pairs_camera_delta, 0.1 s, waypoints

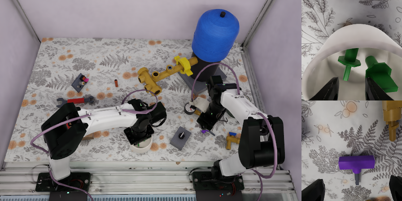R 246 92 979, -3 50 87, 65 -65 40, 66. L -49 160 939, -5 50 87, 87 -41 28, 30. Camera 956, 4 -49 -87

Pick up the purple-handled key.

R: position x=+3 y=+9 z=+15 rotation rx=-0.1 ry=-0.4 rz=-0.7 grip=+1 | L: position x=+0 y=+0 z=+0 rotation rx=+0.1 ry=+0.0 rz=+0.2 grip=+2
